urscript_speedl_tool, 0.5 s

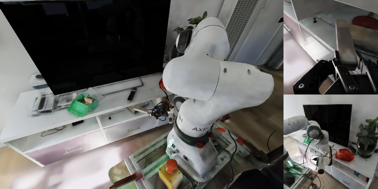R 65 803 644, -85 42 33, 36 0 93, 34. Camera 898, 0 68 73, 100 0 0

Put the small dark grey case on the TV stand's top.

speedl(in_tool([0.087, -0.031, -0.094, 0.40, 0.01, -0.20]), a=5)
rq_move(254)
